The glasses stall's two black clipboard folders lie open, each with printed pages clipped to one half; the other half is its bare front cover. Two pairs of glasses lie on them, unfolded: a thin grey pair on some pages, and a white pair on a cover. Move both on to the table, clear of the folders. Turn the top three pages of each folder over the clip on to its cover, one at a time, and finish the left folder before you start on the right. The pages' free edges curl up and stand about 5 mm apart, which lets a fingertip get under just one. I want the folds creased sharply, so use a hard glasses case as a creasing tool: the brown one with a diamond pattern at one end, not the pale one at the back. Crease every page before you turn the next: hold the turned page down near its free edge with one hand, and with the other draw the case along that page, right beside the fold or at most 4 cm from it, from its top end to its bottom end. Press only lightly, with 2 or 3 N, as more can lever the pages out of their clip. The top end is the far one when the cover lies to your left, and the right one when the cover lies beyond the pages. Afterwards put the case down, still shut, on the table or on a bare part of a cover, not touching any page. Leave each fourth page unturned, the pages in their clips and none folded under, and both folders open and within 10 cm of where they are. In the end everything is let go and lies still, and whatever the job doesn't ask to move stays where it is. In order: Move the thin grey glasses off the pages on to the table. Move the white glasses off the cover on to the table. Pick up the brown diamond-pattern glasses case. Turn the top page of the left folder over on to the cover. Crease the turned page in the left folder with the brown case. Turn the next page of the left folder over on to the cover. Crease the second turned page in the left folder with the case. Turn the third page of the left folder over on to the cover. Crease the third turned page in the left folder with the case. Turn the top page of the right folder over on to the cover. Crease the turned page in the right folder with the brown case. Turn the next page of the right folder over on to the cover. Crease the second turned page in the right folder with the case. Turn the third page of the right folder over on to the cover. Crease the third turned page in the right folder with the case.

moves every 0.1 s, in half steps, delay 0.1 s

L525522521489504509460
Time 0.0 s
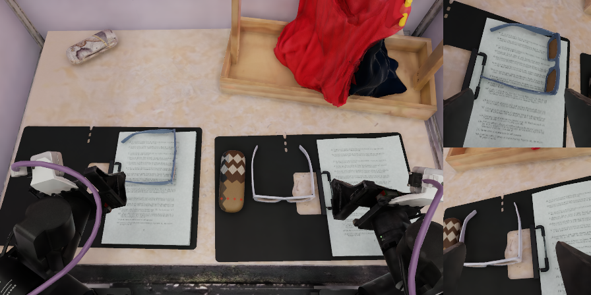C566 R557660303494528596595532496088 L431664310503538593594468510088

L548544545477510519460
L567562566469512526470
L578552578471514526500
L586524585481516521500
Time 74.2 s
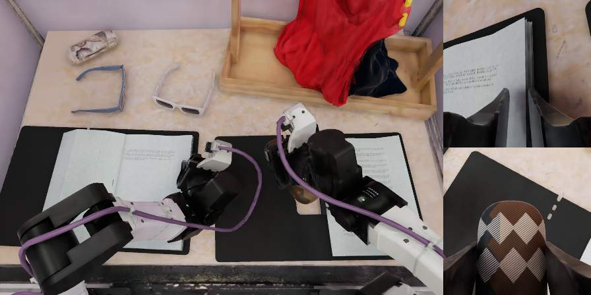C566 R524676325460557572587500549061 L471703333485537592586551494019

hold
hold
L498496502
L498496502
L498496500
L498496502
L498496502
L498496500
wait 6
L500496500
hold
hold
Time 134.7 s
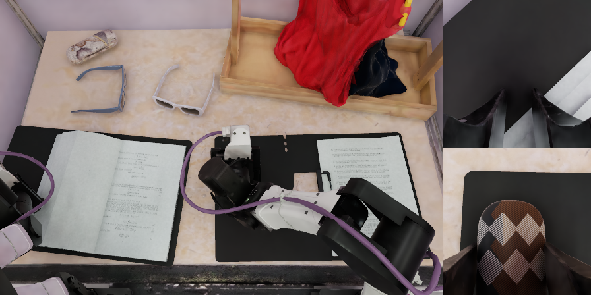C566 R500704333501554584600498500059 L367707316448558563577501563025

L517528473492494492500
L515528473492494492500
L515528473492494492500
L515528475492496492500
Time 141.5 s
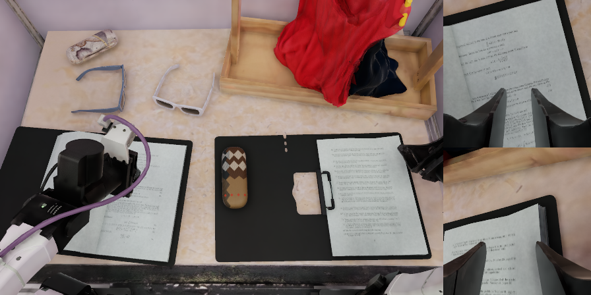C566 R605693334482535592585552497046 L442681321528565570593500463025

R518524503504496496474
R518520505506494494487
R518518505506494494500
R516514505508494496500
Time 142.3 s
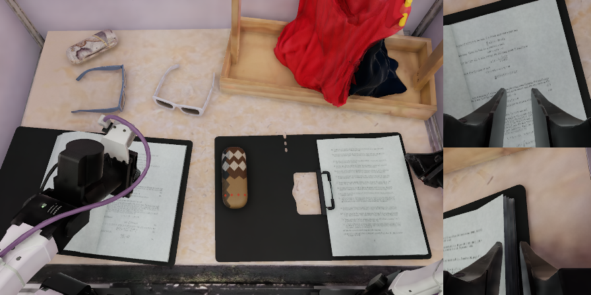C566 R610702334483536592585553495018 L442682321528566570593500463025

R506506504506496496500
R506512502506496498500
R502508500504496498500
R500500502506494498500
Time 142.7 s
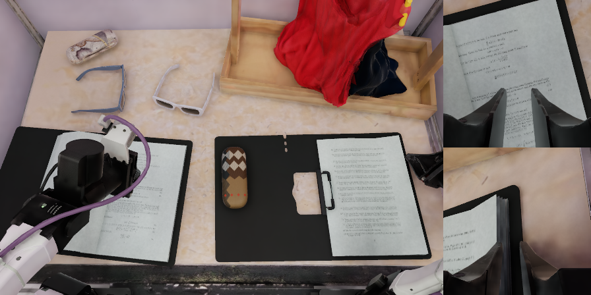C566 R612704334483536592585553495018 L442682321528566570593500463025

R498492504506494498500
R498492504506494498500
R496494502504496498500
R496496502504496500500
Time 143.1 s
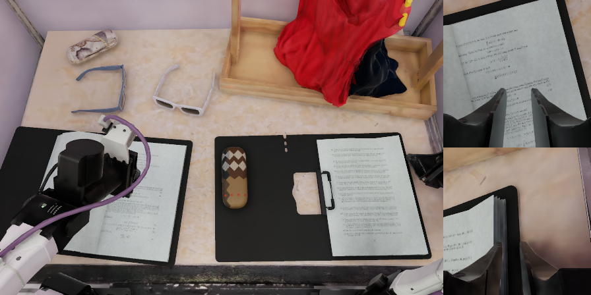C566 R612704334483535592585552496018 L442682321528566570593500463025

R496498500
R496498500
hold
hold
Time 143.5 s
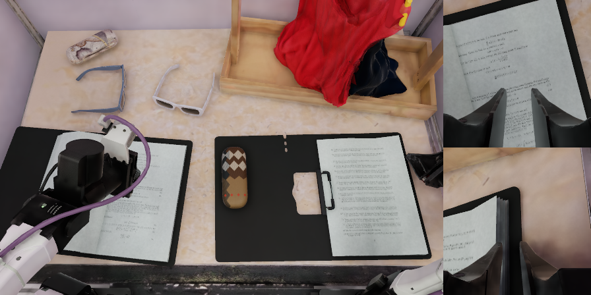C566 R612703334481534592585552498018 L442682321528566570593500463025

R498506500
R498514500
R498516500
R498518498
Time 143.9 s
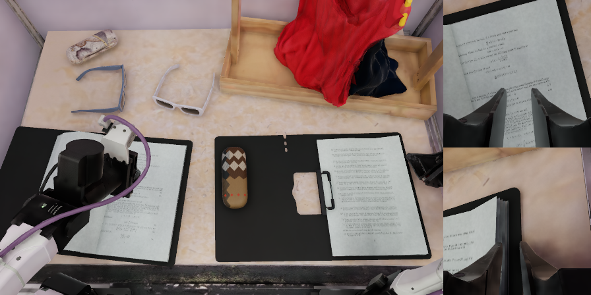C566 R612704335481534592585552499018 L442682321528566570593500463025

R498514498
R498514498
R498516498
R496516498
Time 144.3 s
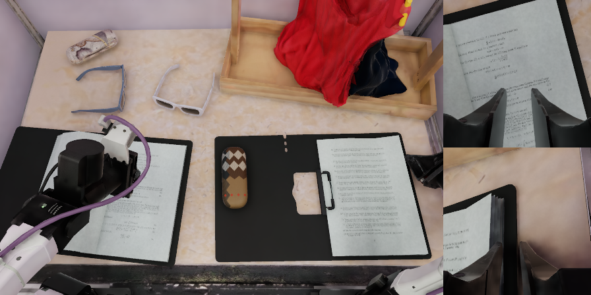C566 R612706335481533592585552499018 L442682321528566570593500463025

R496520496
R496524496
R496528494496502502500
R500500500500500500500
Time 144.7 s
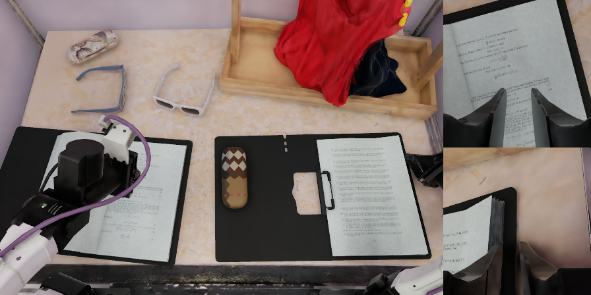C566 R612706335480531593586550502018 L442682321528566570593500463025

R500500500500500500500
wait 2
R500480496494504504500
R500458494492506506500
R496444492490506505500
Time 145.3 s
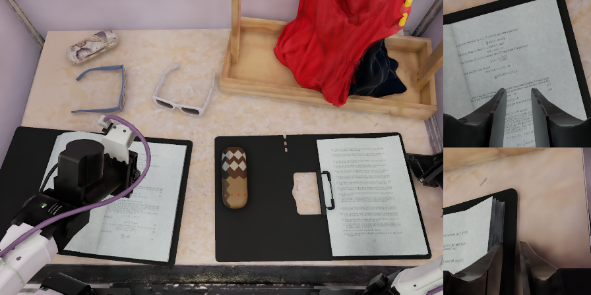C566 R612705335479530593586550503017 L442682321528566570593500463025

R496436494490508503500
R494458496490508503500
R488486493490506505500
R484512493490506507500
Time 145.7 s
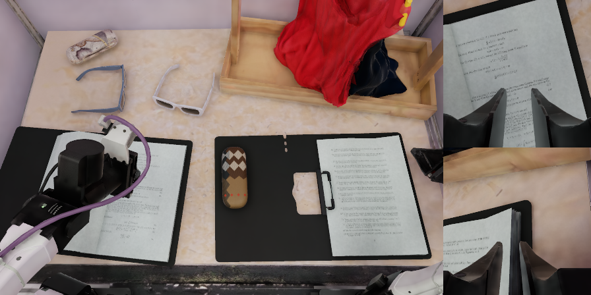C566 R612696335480531593587550502017 L442682321528566570593500463025

R482520495490506505500
R480520495492506506500
R476524497492506504500
R478526497494504504500
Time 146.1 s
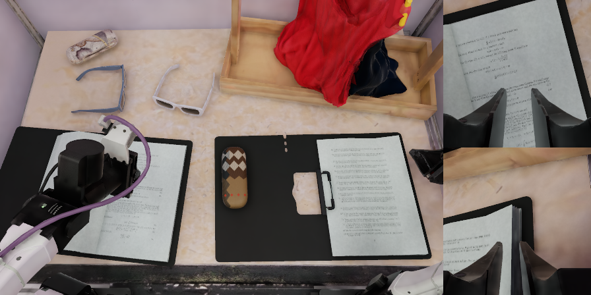C566 R611697334481532593586551500017 L442682321528566570593500463025

R480524499494504504500
R482524499494506504500
R484524499494506504500
R486520497494506504500
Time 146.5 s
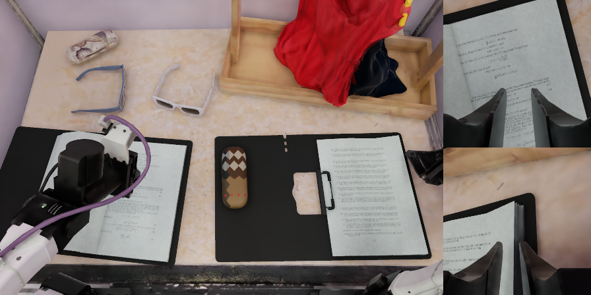C566 R609698334481532593586550500017 L442682321528566570593500463025

R490516497494506504500
R490514497494504506500
R490516497494504506500
R490516497494504506500
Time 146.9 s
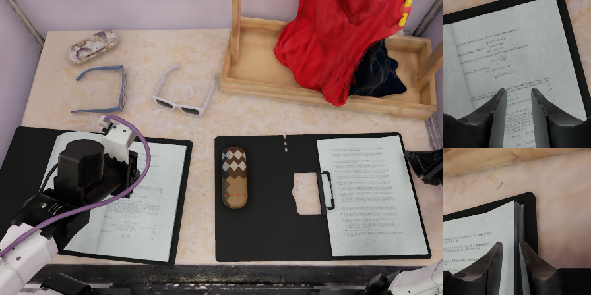C566 R609699335481532593587550500017 L442682321528566570593500463025

R490514497494504506500
R492510498496504504500
R498504500
hold
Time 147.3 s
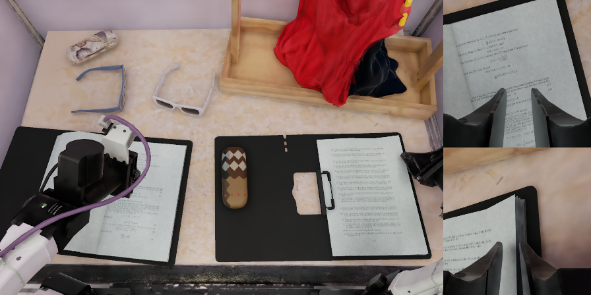C566 R607701334482534592585552497017 L442682321528566570593500463025

hold
hold
hold
R500496500
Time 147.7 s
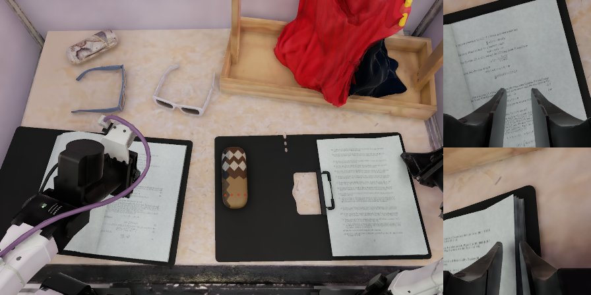C566 R608701334483534592585552497017 L442682321528566570593500463025

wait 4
R492498502500496500500
R486498505
R479498509500492500500
R475498511500490500500
R484498507500494500500
R492498504
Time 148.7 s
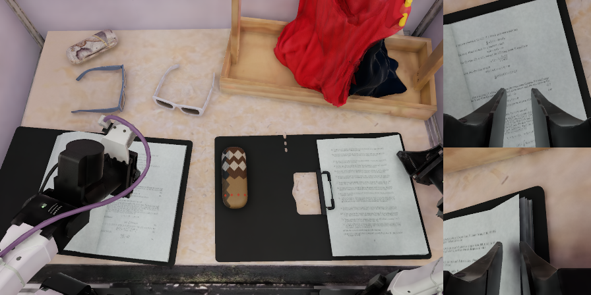C566 R605701335480534592585552499017 L442682321528566570593500463025

R490492501490494505500
R486488501478490509500
R478486505469482512500
R476482507465478510500
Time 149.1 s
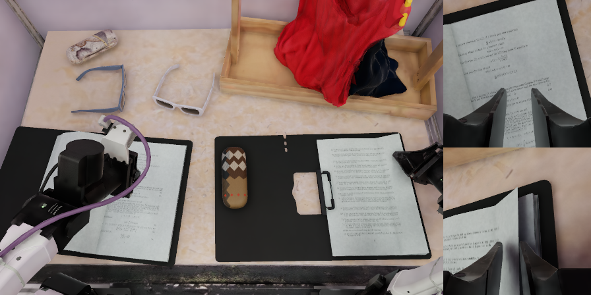C566 R603701336476539589583555499017 L442682321528566570593500463025

R466494498463476512500
R457510486457476516500
R453516479461478516500
R455520480467482514500
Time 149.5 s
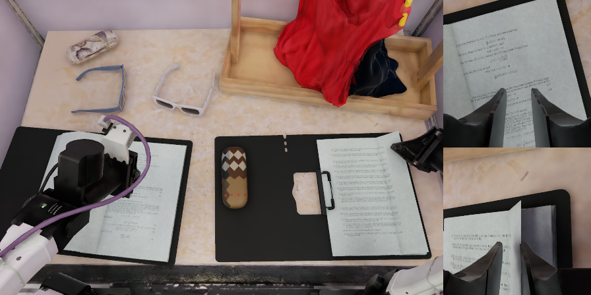C566 R600698339465549580581558500017 L442682321528566570593500463025

R461524478473486513500
R471520480479490509500
R479510487486492505500
R482504493490494503500
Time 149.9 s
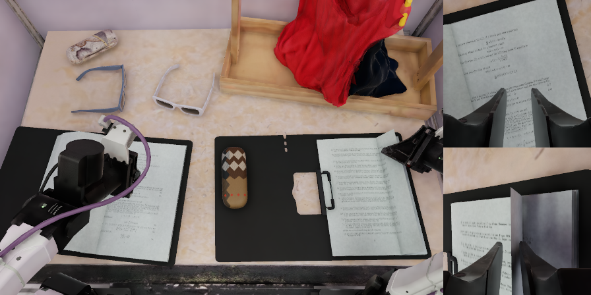C566 R595701337457555572578562498017 L442682321528566570593500463025

R480502497492494504500
R480500499492494504500
R482498497494494504500
R486498497494494504500
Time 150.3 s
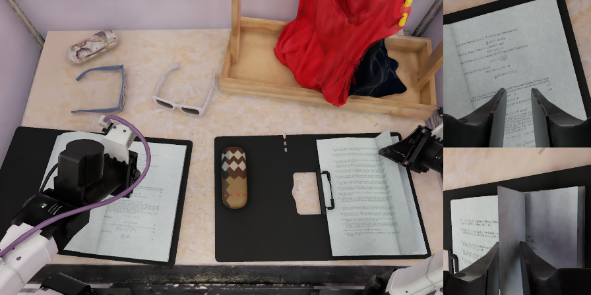C566 R593701337456557569578562498018 L442682321528566570593500463025

R490498495494496504500
R494496498496498504500
R496496498
R498496500
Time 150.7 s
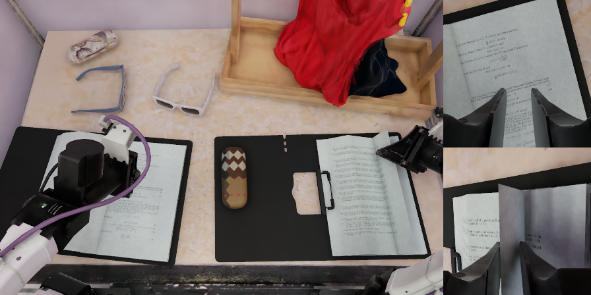C566 R592701337455558568578563498018 L442682321528566570593500463025

R498496500
hold
hold
R496502498
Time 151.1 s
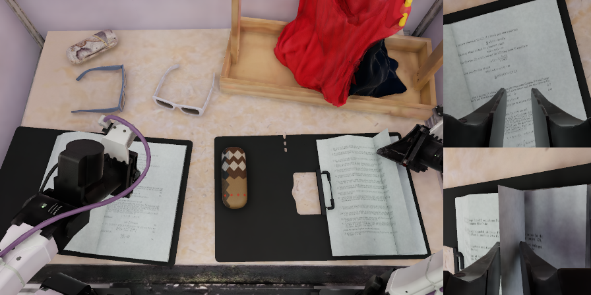C566 R592701337455558568577564497018 L442682321528566570593500463025

hold
hold
hold
R498490500500498500492
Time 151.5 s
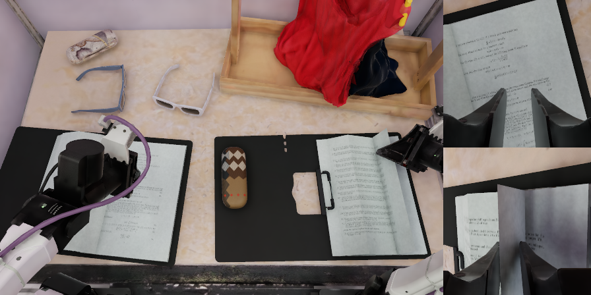C566 R591701337454558567577564497018 L442682321528566570593500463025

R498480500500498500492
R490460501500498502495
R484440501
R474422503
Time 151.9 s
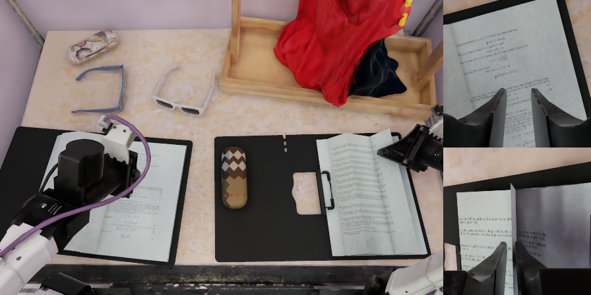C566 R591700336453559566576564497010 L442682321528566570593500463025

R466404502
R456398504504504496500
R448404501502506494500
R438416499498508492500
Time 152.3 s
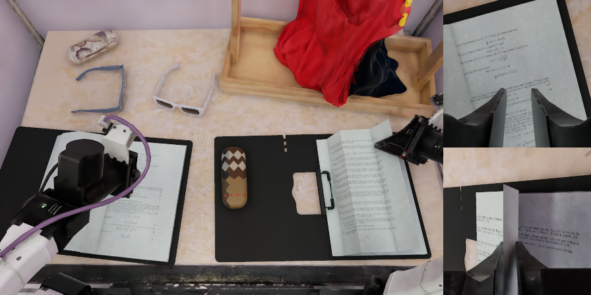C566 R585688337452558566577563501010 L442682321528566570593500463025

R434426499499508490500
R428450496497512490500
R424470494497514490500
R450492491496516492500
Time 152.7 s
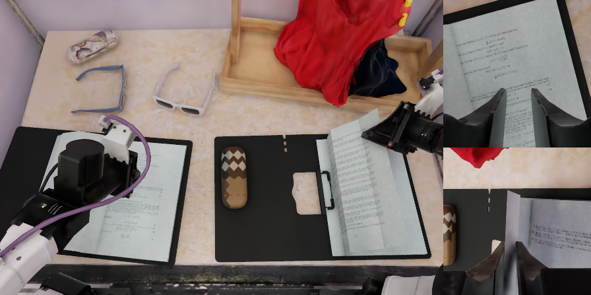C566 R572677338453559566581559505010 L442682321528566570593500463025

R452500497499518490500
R454500506503520488500
R466498508507518488500
R459496510509516488500
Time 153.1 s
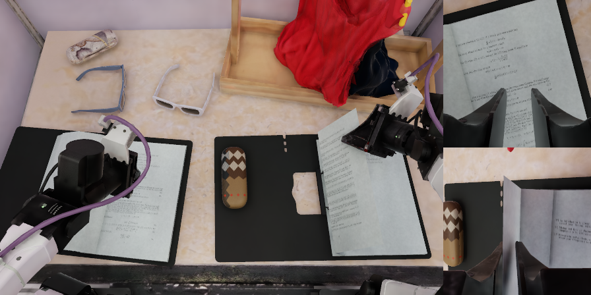C566 R560678335456563564583555502010 L442682321528566570593500463025

R473498515511518487500
R471502516511518487500
R479498515511516491500
R491496518510516493500
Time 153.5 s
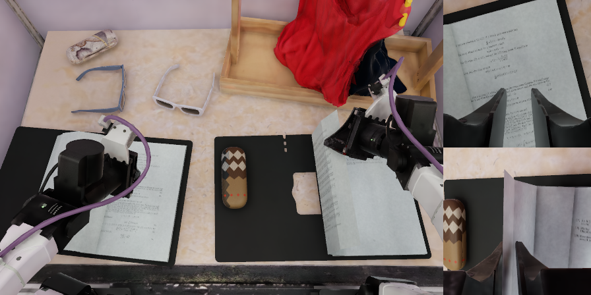C566 R552680334460566564586550503010 L442682321528566570593500463025

R497494518510518493500
R491494516510514493500
R489496513510512493500
R495494514510514495500
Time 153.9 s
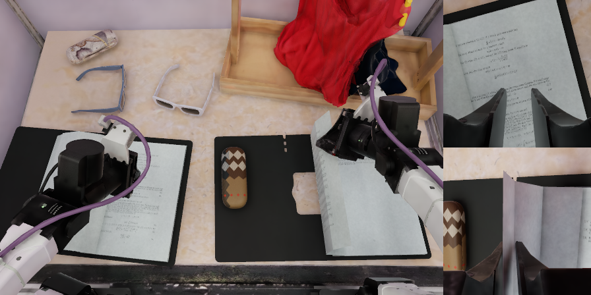C566 R548681335463567564588547501010 L442682321528566570593500463025

R499494516512514495500
R497494514512514497500
R497494514512512497500
R499490514510512497500
